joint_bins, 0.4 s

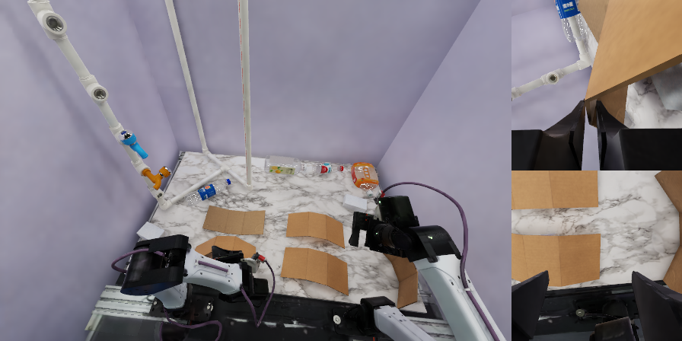R joints 10 52 62 -69 9 17, 185 -285 211, 52 -5 -85, -15 -99 -3, 89. L joints -81 88 36 -61 -63 -19, 166 211 104, 86 31 -41, -42 -4 -91, 12. Camera -130 58 851, 68 4 -73, 7 -100 2

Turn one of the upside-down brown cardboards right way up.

128 128 128 128 128 128 255 129 125 129 127 128 133 0
